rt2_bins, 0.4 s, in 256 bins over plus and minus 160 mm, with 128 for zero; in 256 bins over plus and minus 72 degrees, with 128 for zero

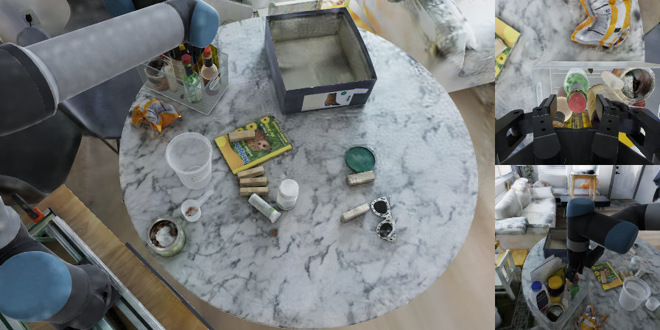R 598 222 191, -1 0 -100, -23 97 1, 48. Camera 193 -356 885, 34 30 -89, 66 -75 0

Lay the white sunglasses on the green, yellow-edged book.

0 132 72 140 128 127 131 111
